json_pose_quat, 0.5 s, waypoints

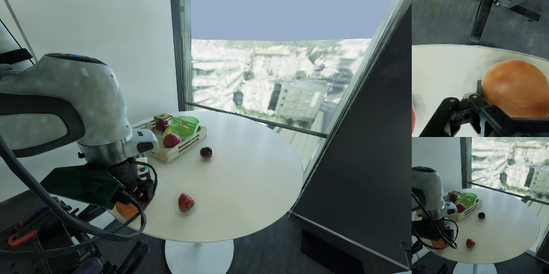R 330 -74 24, 0 0 -100, -36 93 0, 69. Camera 240 -365 377, 72 48 -50, 57 -82 3
{"arm": {"position": [0.330, -0.074, 0.024], "rotation": [0.000, -0.185, 0.983, 0.001], "gripper": 0.069}}

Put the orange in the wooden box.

{"arm": {"position": [0.340, -0.064, 0.150], "rotation": [0.000, -0.186, 0.982, 0.000], "gripper": 0.029}}
